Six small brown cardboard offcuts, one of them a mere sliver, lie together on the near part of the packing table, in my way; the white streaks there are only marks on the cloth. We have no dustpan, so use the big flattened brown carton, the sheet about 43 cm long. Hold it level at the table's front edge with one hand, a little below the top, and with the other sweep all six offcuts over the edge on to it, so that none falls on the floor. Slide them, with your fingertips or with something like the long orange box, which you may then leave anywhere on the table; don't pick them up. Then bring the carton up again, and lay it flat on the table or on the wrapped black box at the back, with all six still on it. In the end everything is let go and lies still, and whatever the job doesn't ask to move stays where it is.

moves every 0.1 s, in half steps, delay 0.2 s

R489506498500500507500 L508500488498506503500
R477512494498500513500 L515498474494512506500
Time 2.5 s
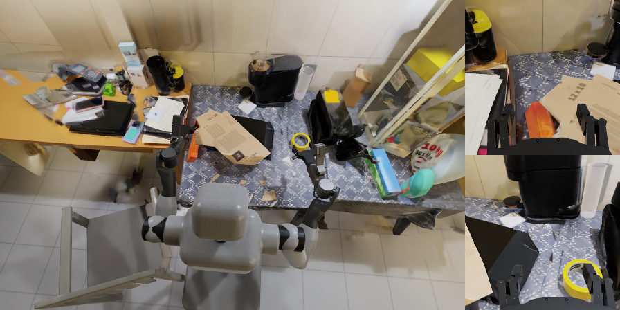C562 R588765409483524596598499518073e575793283 L449768445521527594598500478072e428795316

R460522488497502527500 L527496456489524509500
R447528486497502534500 L535496444487530513500
R441532484496502538500 L534494439487532515500
R441530484496502538500 L537492438487532515500
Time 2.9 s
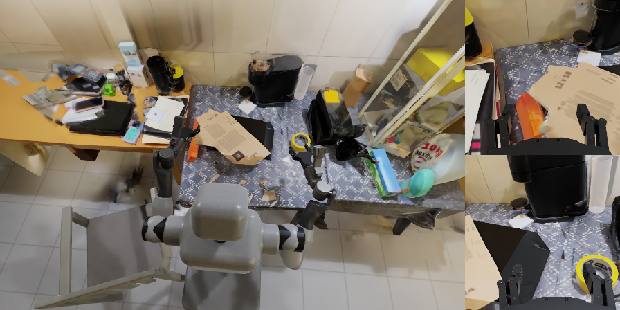C562 R582767407481523595598512517073e568794282 L454768439531534589594503466072e422793316

R442530485494502537500e434502473 L534492439487532515500
R442532485494502537500e443496467 L536492440487532515500
R442534483494502537500 L534494439486532517500
R439532483496502538500 L527498439486530522500e375392525
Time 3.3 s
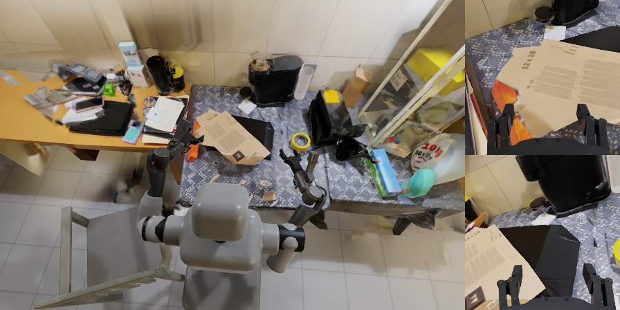C562 R571773404476520595591538515073e553796279 L462768426547546576583506445072e407786319

R441530484496502538500e442484461 L526498440488530521500
R443532484494502537500e455482456 L529498442488532518500
R442538483494502534500 L533496440486532517500
R441534484494502537500 L529496442487530515500
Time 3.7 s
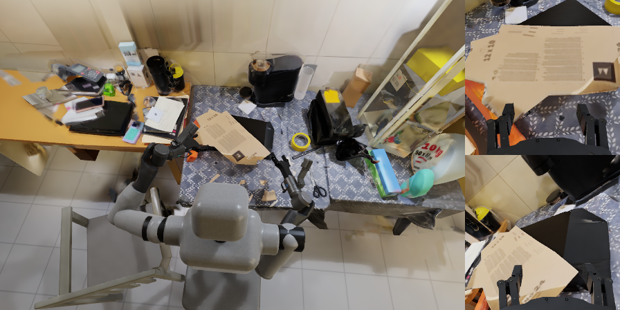C562 R559779401473515595578562512073e540794272 L469767412557559558567507426072e386768323

R439536483494502537500e498478441 L530496441487530515500
R439538483494500537500e503476445 L533496440487532515500e478410536
R437542482494500537500 L532494442488532518500
R440538482494500537500 L531494444486532517500
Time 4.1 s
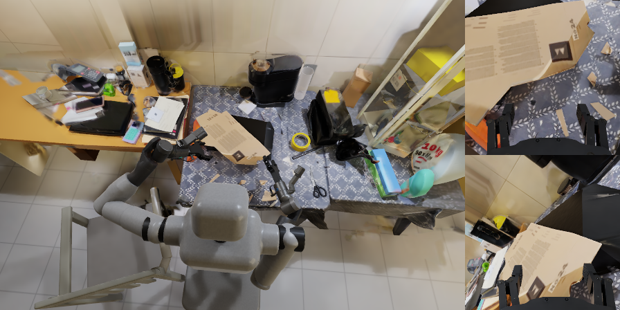C562 R548784398471510595559580510073e536790263 L477767399562570537548504412072e379752330

R438538485494502537500e502480465 L525492456489524512500
R438538492494502537500e507486471 L516494472494516508500
R433542499494500537500 L508498484497510505500
R441538506495502533500 L503500495
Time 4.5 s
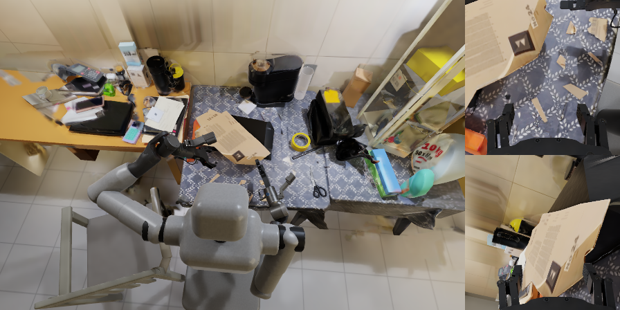C562 R537791396471504596535593507073e535786255 L483766388560578519530500404072e378739337

R459526507497502522500e514502497 Le493474496
R465520505498502518500e523504498 Le492470494
R468520505499502516500 L494500506
R465518505499500516500 L498498503
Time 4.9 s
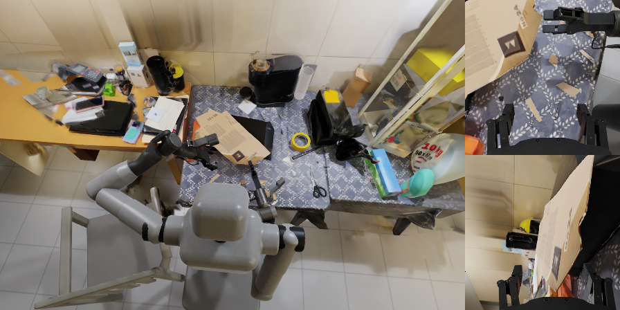C562 R527797397473500596516599504073e535785254 L484766386560579515526499403072e378735338

R475514505498502513500e518508505
R481510504499502512500e534510503 Le493472493
R484508502 Le493468493
R486506503499498504500 L494500506
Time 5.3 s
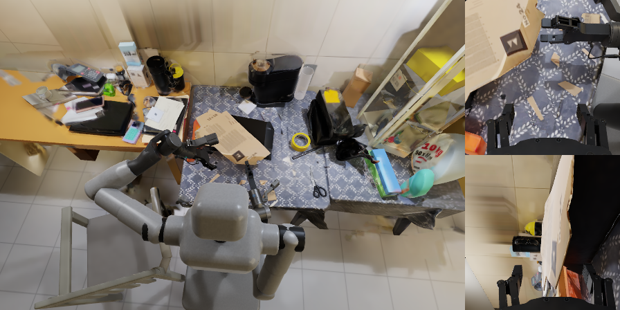C562 R522800398475498597505600503073e537786255 L484766387560579515526499404072e378733338

R489504502501500506500e533508505
R486506503500500507500e542510506
R482508502498498506500
R484508502498500506500 Le494474494
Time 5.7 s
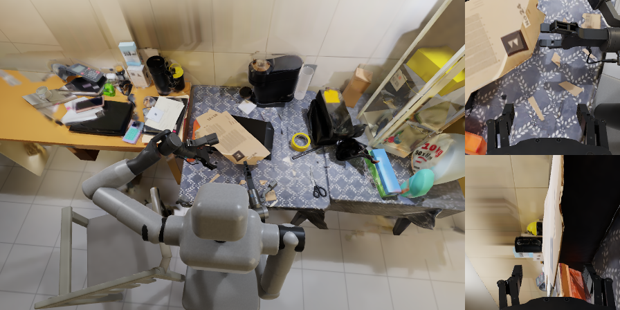C562 R520801398475497597501600503073e542787255 L484766387559579516527500404072e377730337

R493506503e521504504 Le494476494
Re524504504 L496500502
hold
hold
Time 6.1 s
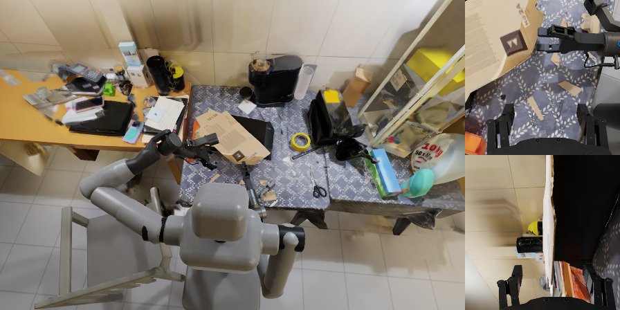C562 R518802399475497597497600503073e545788256 L484766387559579516527499404072e377727337

hold
hold
hold
hold
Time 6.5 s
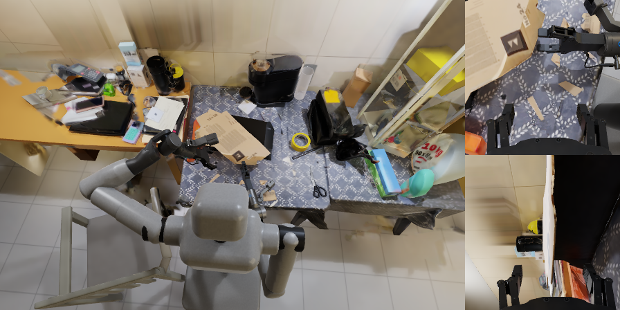C562 R518802399475497597498600503073e546788257 L483766387559579516527499404072e376727337

hold
R498500503500500500460
R496498509502500501460
R496498514501500503465e533512520
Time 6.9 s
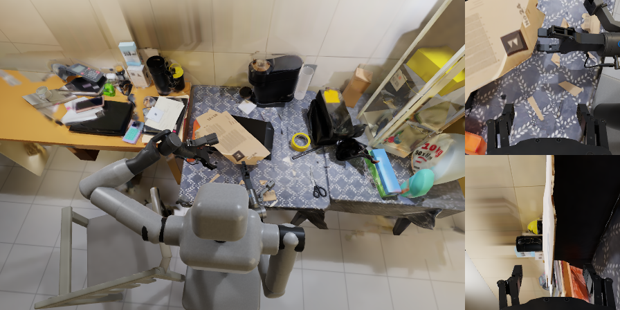C562 R518802399475497597498600503067e547789257 L483766387559579516527499404072e376727337

R496498514501500503484e544512520
R492498512500498500494
R492498512
R496498514e523508520
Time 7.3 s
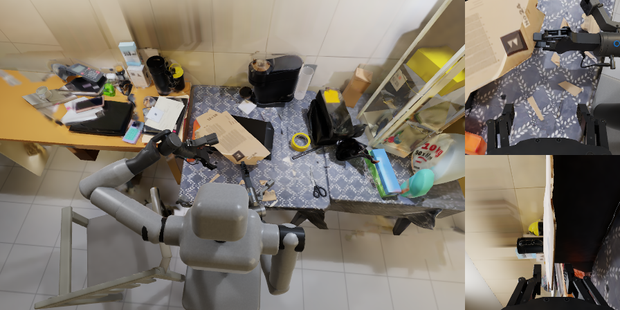C562 R517802401475497597497600503027e552790260 L484766387559579516527499404072e376727337

R497498512e530508520
R494498513
R494498513
R496498514501500503500
